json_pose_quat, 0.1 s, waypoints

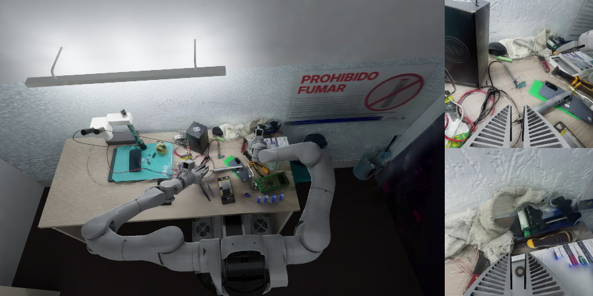R 720 -180 58, 69 -11 -71, -17 -99 -1, 20. L 534 135 94, 64 -49 -59, -46 -86 21, 18. Camera -146 49 1367, 53 -1 -85, -6 -100 -2
{"right": {"position": [0.720, -0.180, 0.058], "rotation": [0.029, 0.923, -0.080, 0.376], "gripper": 0.020}, "left": {"position": [0.534, 0.135, 0.094], "rotation": [0.199, 0.875, -0.173, 0.405], "gripper": 0.018}}

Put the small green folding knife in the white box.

{"right": {"position": [0.721, -0.172, 0.063], "rotation": [0.030, 0.923, -0.080, 0.374], "gripper": 0.028}, "left": {"rotation": [0.202, 0.877, -0.167, 0.403]}}
